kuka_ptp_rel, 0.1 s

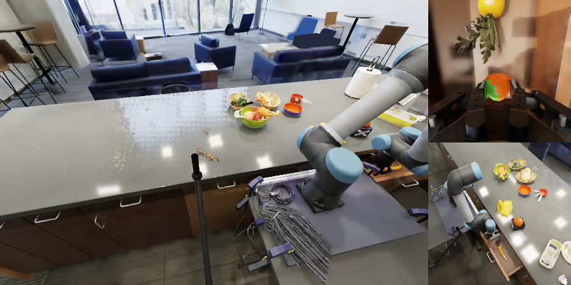R joints -273 -51 121 -160 -90 -2, 107 -503 -80, 0 1 -100, -100 3 0, 35. Camera -269 543 721, 71 -17 -68, -24 -97 0

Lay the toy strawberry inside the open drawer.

PTP_REL {A1 -0.03, A2 -0.04, A3 -0.02, A4 0.09, A5 0.03, A6 -0.02}
GRIP(55.8)
